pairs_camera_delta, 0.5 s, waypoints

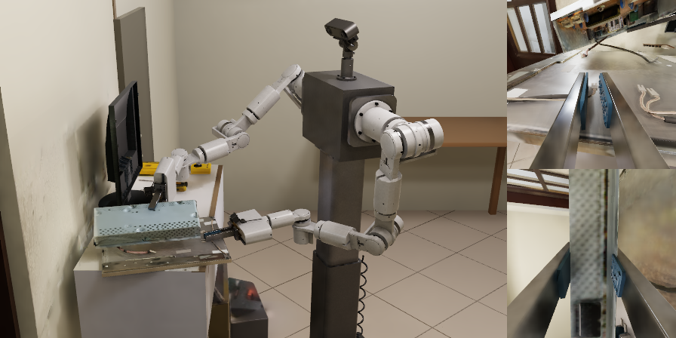R -311 130 1827, -16 57 -81, -4 81 58, 30. L -138 209 1831, -93 19 -31, -35 -32 88, 11. Base. Camera 849, 0 -94 -34

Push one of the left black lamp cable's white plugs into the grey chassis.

R: position x=+0 y=+0 z=+0 rotation rx=+0.0 ry=+0.1 rz=+0.1 grip=-30 | L: position x=+0 y=+0 z=+0 rotation rx=+0.0 ry=+0.0 rz=+0.1 grip=-9 | base forward=+0 left=+0 turn_left=+0.0
